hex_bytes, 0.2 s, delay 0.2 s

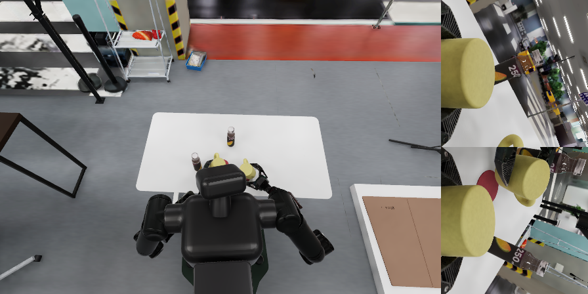R 117 1275 557, -61 26 75, 67 -33 66, 78. L -40 1265 595, 38 14 91, 84 37 -40, 78. Camera 1342, -2 87 49, 100 2 0

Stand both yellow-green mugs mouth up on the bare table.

75187977079E68245E9D075578264386E7BDC1C9B0
